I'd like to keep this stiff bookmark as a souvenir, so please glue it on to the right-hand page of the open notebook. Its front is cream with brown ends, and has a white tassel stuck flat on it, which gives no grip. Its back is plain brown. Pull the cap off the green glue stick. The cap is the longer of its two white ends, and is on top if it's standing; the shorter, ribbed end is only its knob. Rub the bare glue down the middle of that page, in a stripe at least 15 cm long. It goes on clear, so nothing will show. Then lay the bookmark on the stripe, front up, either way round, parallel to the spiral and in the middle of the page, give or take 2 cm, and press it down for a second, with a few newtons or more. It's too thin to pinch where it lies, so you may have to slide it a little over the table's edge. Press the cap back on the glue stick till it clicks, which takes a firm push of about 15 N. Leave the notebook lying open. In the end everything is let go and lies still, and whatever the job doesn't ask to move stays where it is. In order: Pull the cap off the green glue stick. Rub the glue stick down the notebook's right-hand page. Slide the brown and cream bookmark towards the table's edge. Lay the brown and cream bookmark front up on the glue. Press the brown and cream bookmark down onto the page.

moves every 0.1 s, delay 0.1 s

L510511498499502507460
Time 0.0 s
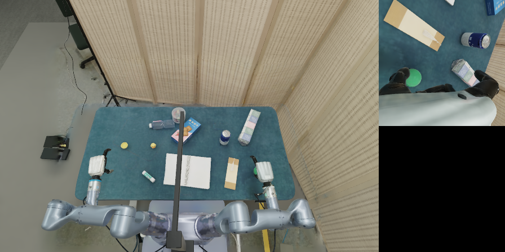C560 R589790345473583549473444579099e610727271 L390785354539574555496442581104e374719277

L521521496497504513460
L520517496497503508468
L519517496498503508488
L522523495497504513495
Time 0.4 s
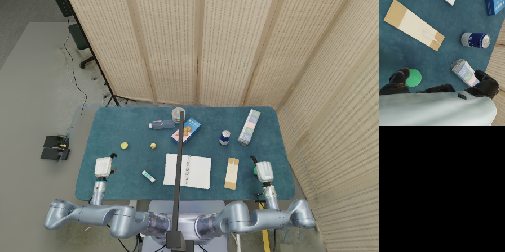C560 R589790345473583549473444579099e610727271 L396791353529580552507444583052e374723278

L520518497497504508500
L520517497497503508500
L522522495497504513500
L520518496498503508500
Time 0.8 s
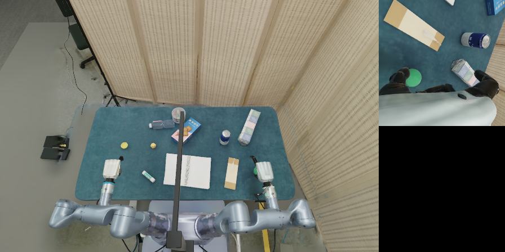C560 R589790345473583549473444579099e610727271 L403799352516586548521450584049e375730279

L519518496498503509500
L523523495497504513500
L520518496497503508500
L520518496497503508500
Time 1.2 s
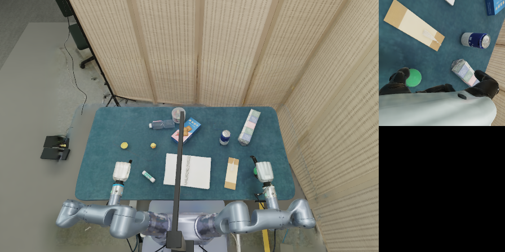C560 R589790345473583549473444579099e610727271 L411807350504590544533457584049e377738281

L522522496497504513500
L520518496497503508500
L519519496497503509500
L521523495497504513500
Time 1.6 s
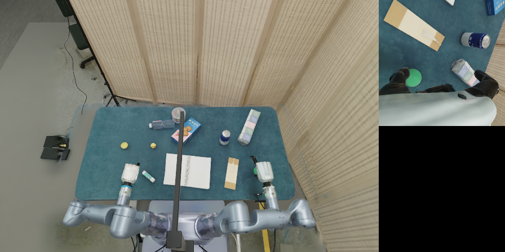C560 R589790345473583549473444579099e610727271 L419814348492591541543466584049e380746282

L520518496497503508500
L519518496497503509500
L522523496497504513500
L520518496498503508500
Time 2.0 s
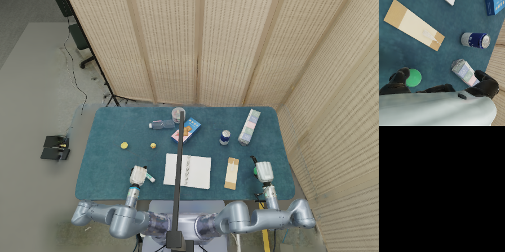C560 R589790345473583549473444579099e610727271 L426822347478589539552477582048e385754284

L517517496498502508500
L517518496497503511500
L520518496497503509500
L511511498499502505500
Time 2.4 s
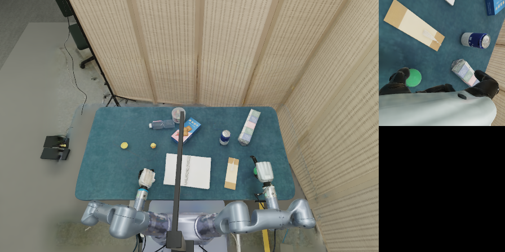C560 R589790345473583549473444579099e610727271 L433830345467587537558488581048e391762285

L508509499499501504500
L508509499499501506500
L510509498499501504500
L508507499499501503500
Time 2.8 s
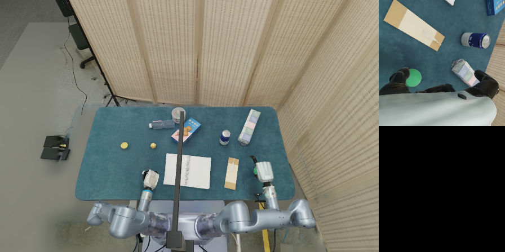C560 R589790345473583549473444579099e610727271 L437834344461584536560494580048e396767285

L506506499499501504500
L506505499499501503500
L506505499499501503500
L506506500499501503500
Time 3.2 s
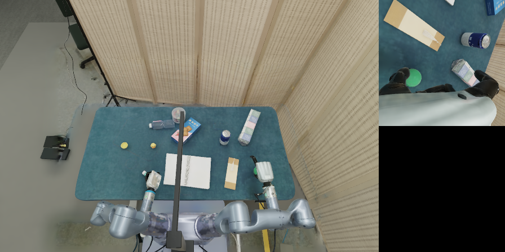C560 R589790345473583549473444579099e610727271 L439836343457583536561498579048e399769285

L505505500
L503502500
hold
hold
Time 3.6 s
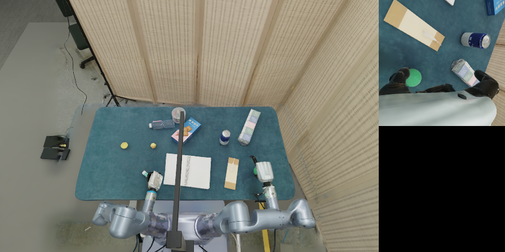C560 R589790345473583549473444579099e610727271 L441837343456582536562500578048e400770285

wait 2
L500506500
L500512500
L501513500
L501507499
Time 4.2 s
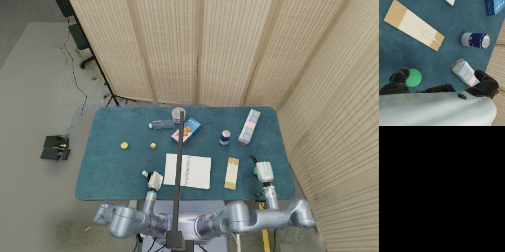C560 R589790345473583549473444579099e610727271 L441840344455582536562499579048e401771285

L501506499
L501507499
L501508498
L500508499
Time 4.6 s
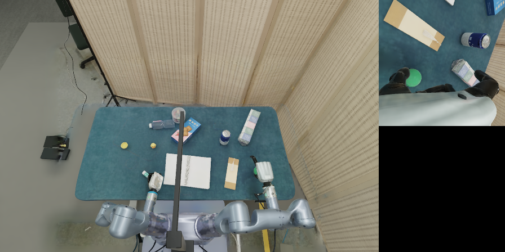C560 R589790345473583549473444579099e610727271 L441843344455582536562499579048e403772285

L500508499
L500506499
L501503499
hold
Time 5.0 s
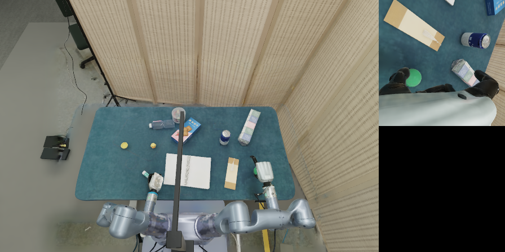C560 R589790345473583549473444579099e610727271 L441845344455582536562499579048e404773284

hold
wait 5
R500500500500500500460 L501501499500501501460
R500500500500500500460 L501501499500501501460
R500500500500500500483 L501500499500500500482
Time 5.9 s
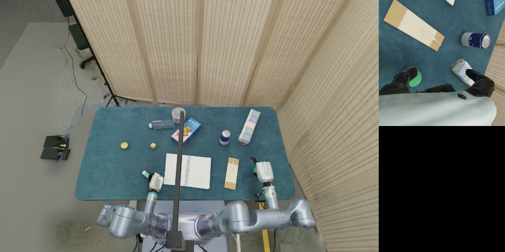C560 R589790345473583549473444579077e610727271 L441845344455582536562500578023e404773284

L500500499500500500482
L500500499500500500482
hold
R494502502498500505500 L500485500496498493490
R488504504495499510500 L500471500493497486490
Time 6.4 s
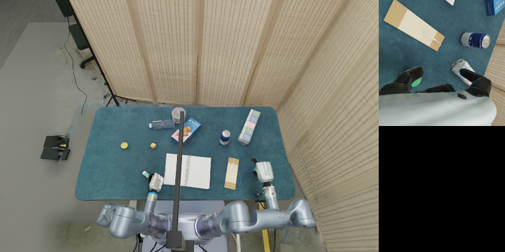C560 R589790346472583549474444579058e610727271 L441845343457583535562500578023e403772285

R484505506494499512500 L501468504493496483490
R485506506494499511500 L504474504492496483490
R485506505494499512500 L507479506492496483490
R485506505494499512500 L508482507492496483490
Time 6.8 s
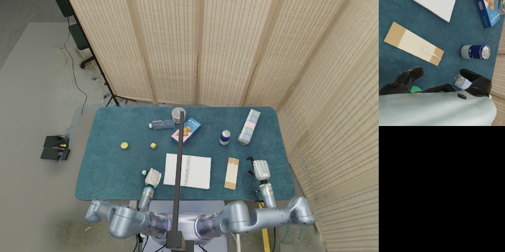C560 R583792348457580542482447583058e610727273 L443834344476594522557495582023e393762288

R485505505494499511500 L508485507492496483490
R485505506493499511500 L509486507492496483490
R485506506493499511500 L510488507492497483490
R485506506494500511500 L510488507492497483490
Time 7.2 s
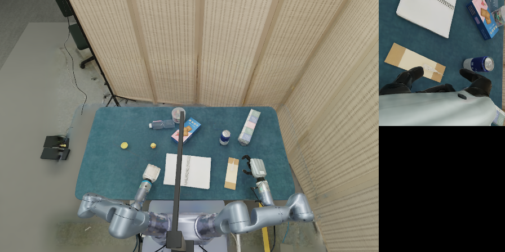C560 R577794350444575534490452587058e610726276 L446828346500600509550492586023e387753292

R485505505494500512500 L509489508492496484490
R484505505494499513500 L510489508492496484490
R485506506494499512500 L511489508492497484490
R485506506494499511500 L511489508493497484490
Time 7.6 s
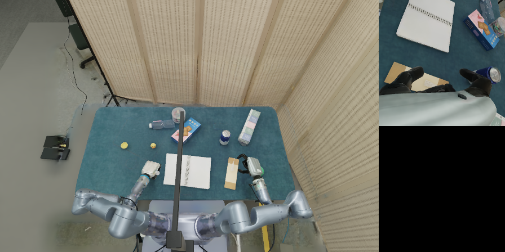C560 R570796352431566528497459591058e609727279 L451824348525597497542492590023e383744294

R485505506494499511500 L510489508493497484490
R484505506494499512500 L509490507492496483490
R484506506494499512500 L508490507492496484490
R484506505494499511500 L509490507492497484490
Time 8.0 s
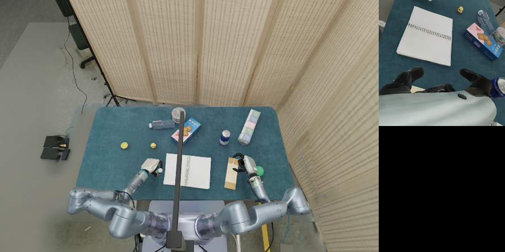C560 R564798354420555522503467594058e609728283 L456820351549587488535493594023e381738293

R484506505495499511500 L510490508492496484490
R484506506495499512500 L509491508493495484490
R485506506494499512500 L510491508493494484490
R485505506494499511500 L511492507493494484490
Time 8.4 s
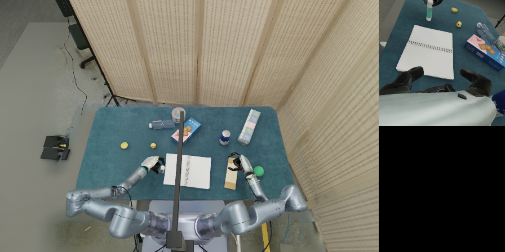C560 R558801356411542517507476597058e607731286 L460816353569570483527497596023e379738290

R484506505494499511500 L512492508493494484490
R484506505494499512500 L511492508492493484490
R484506506494499512500 L512492508492492484490
R484505506494499511500 L513493508492492484490
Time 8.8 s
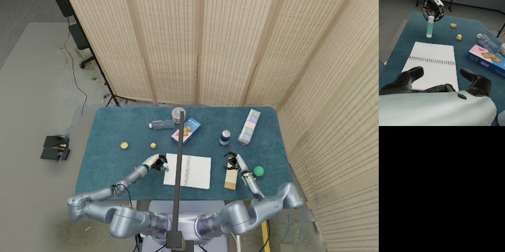C560 R552803358405527513510486598057e606734289 L465813356585550484517503598023e380743287

R483505505494499511500 L513494508492492484490
R484506505494499511500 L512493508493491485490
R484506505494499512500 L512494508492490485490
R484506505495499512500 L513494508492490485490
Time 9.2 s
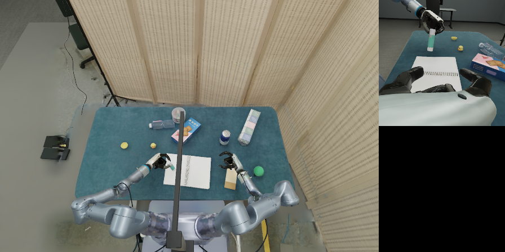C560 R546805361401511511510496599057e604737292 L471810359595528490507513599023e382749285

R483506505495498511500 L512494509492490485490
R483506505494498511500 L513494509492489485490
R483505505494499511500 L512495509492489486490
R483506505494499511500 L513495508492490485490
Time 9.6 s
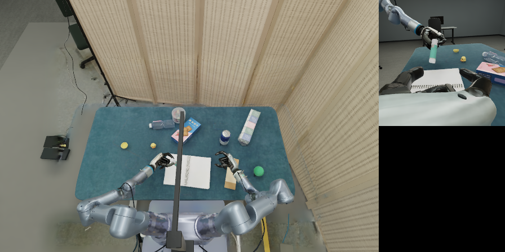C560 R540807363401495510509506599057e601742296 L476808362600506502496524597023e386756283

R483505505495499512500 L512494508492490485490
R483505505495498512500 L512494509492489485490
R482506504494498511500 L513494509492489485490
R482506504494498511500 L513494508492490485490
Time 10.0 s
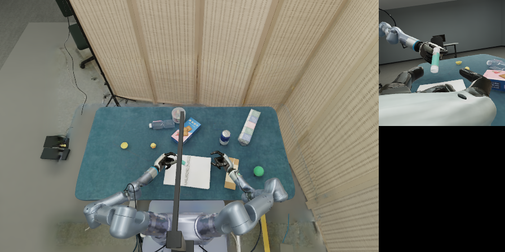C560 R534809365403478510506516599057e597747298 L482806364598486517489537592023e391763282

R482506504494499512500 L512495508492490486490
R482505504495499511500 L512495509492489486490
R479503504495498511500 L513494508491489485490
R478502505495498511500 L512494508491490485490
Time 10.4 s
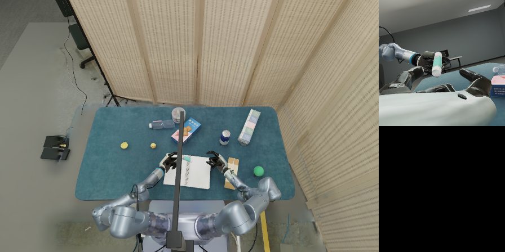C560 R528811367407464511503524597057e593752301 L487804367591472532485549586023e397769280

R476499504495498510500 L512494508492490485490
R475496504495499509500 L512495509492489485490
R476492505497499507500 L513495508492489485490
R477490504497500506500 L513495508492490485490e520509505
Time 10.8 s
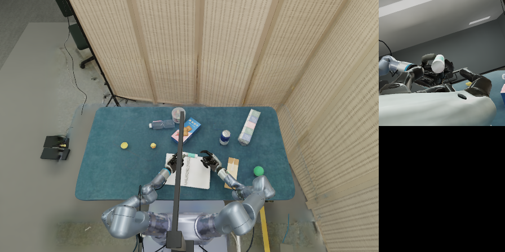C560 R518810369414451513496531595057e588756304 L493801370575457550486564575023e407776278

R480489504498500504500 L507497505495494492490e506501511
R483490503 L504499501
R487491503499500501500
R493495502
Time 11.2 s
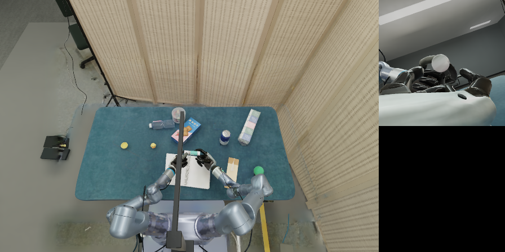C560 R510806371416447514495533594057e586756306 L495800372567453558488570570023e411778280

R495496502 Le493494511
R494496502500500501500 Le491493514
R493495502
R493496501
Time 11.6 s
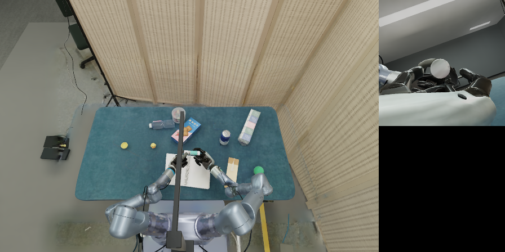C560 R508804371417446514495533594057e586755307 L495800372567453558487570571023e409777282

R493496501
R494496501499500501500 Le493493514
R495496501 Le492492516
R497498501
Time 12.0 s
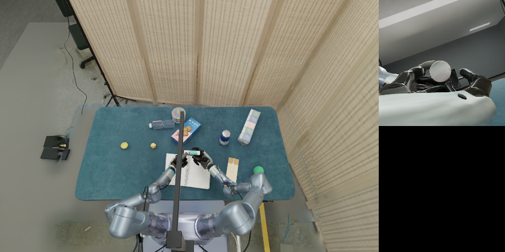C560 R505803372417446514494534594057e585755307 L495800372566453559488570570023e408776284

hold
hold
hold
hold
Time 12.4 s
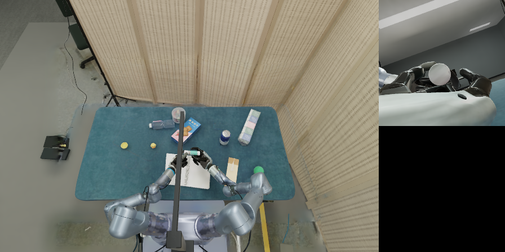C560 R505802372417445515494534594057e585755308 L495800372567453558487570571023e408775286

hold
hold
hold
hold
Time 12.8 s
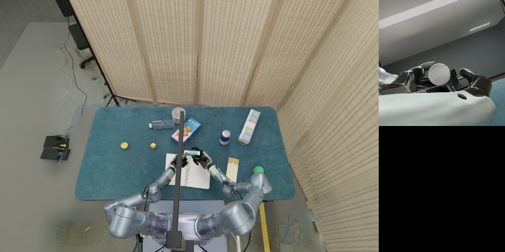C560 R505802372417445515494534594057e585755308 L495800372567453558487570571023e407775286

R500500500500500500460
R500500500500500500460
R500500500500500500471
R501500500500500500481
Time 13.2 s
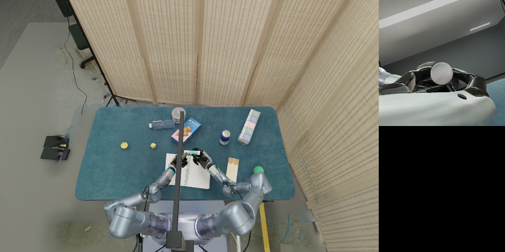C560 R505802372417446514494534594024e585755308 L495800372567453558487570571023e407775286

R501500500500500500481
R501500500500500500481
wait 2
R505501500 L495499500
R510502500 L490499500
R515504501 L486499501
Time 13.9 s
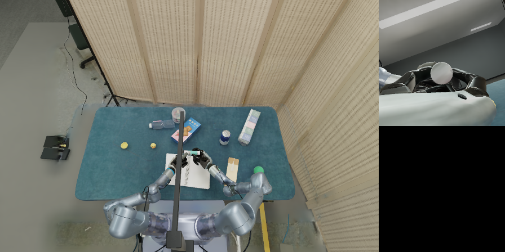C560 R505802371418445513493533594024e586754308 L495800371567453557488570571023e406774286

R519506503 L482499503
R520508504503500492490 L475498504e482487501
R511504499506494486490 L477496500e479484501
R509506501507494483490 L475497499
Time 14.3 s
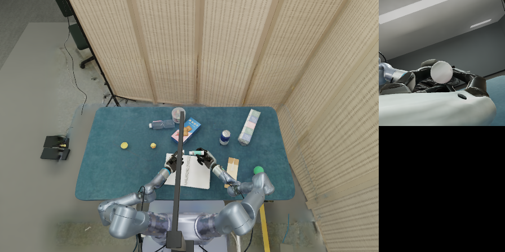C560 R512804372414451511494532595024e587752307 L488799372566453558488570570023e401771286

R505508502508494483490 L476497499
R502510502507493483490 L485499500
R503510503507493482490 L494500501
R502510504507494483490
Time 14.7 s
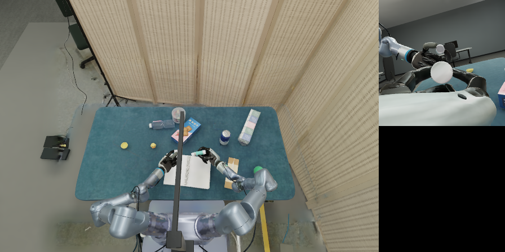C560 R514807373404471500493524597024e589747310 L481798372567453558487570571023e395766284

R501510503506494484490
R501510503506494483490
R501510503507494483490
R500510504507495484490
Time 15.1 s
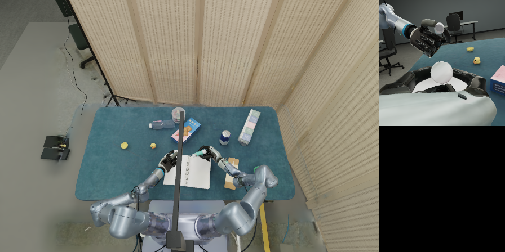C560 R516813375401500489489515598024e588742313 L481798372567453558488570571023e395766284

R500511503506494484490
R500510503506494484490
R501510504507494483490
R500510503506495484490
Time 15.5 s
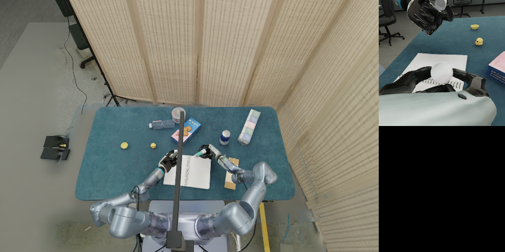C560 R517817376405527482483508598024e586738316 L481798372567453558488570571023e395766284

R500510503506495484490
R500510503506494484490
R500510504506494484490
R500510504507495484490
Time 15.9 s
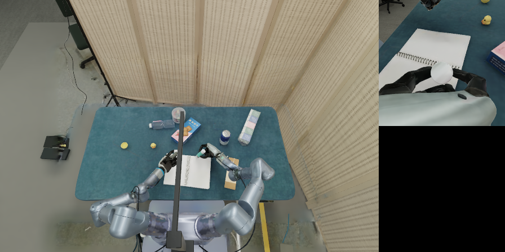C560 R518822378417552478476504597024e583734319 L481798372567453558488570571023e395766284

R499510503507495484490
R499511502506494484490
R499511502506494484490
R499512502507494484490
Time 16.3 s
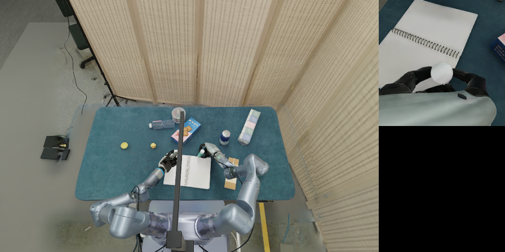C560 R519827380435573478469501595024e576732324 L481798372567453558487570571023e395766284

R498512501506495486490
R497508500503497491490
R497507499502498494490
R498507499502498494490
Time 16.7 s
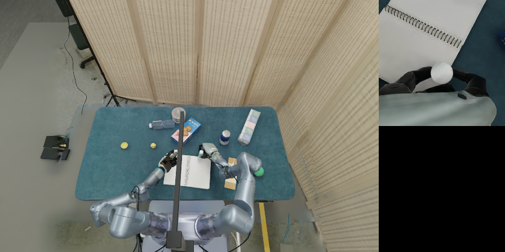C560 R519831381450585480463500593024e569732327 L481798372567453558487570571023e395766284

R498508499502498494490
R498507500503498495490
R498507499502497495490
R499507498502497495490
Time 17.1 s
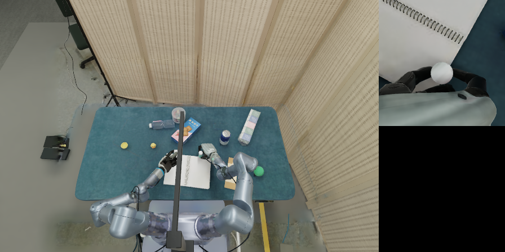C560 R519834381458589482461500592024e566733328 L481798372567453558487570571023e395766284

R498504499501499497490
R498502498
R498500499
R498500498
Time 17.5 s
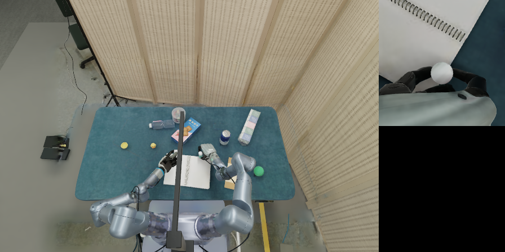C560 R519835381461591483460500592024e564734328 L480798372567453558487570571023e395766284

R498500499
R498500499
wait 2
R499502499
R499503499
R500504500
R501503500
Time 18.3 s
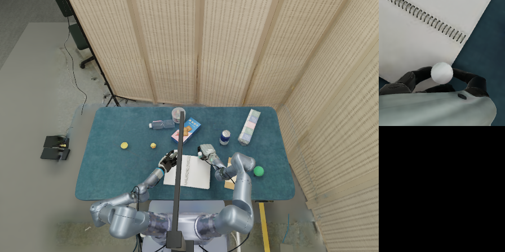C560 R518835381461591483460500591024e564734328 L480798372567453558487570571023e395766284

R500500500
R500500500
hold
hold
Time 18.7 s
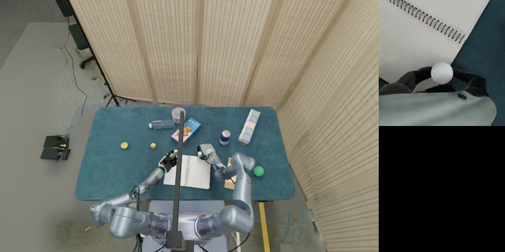C560 R518835381461591483460500592024e564735328 L480798372567453558487570571023e395766284

hold
R501501499
R501502498
R500502493501499500490
R500502488501498500490
R499502479500496500490
R499502474499495500490
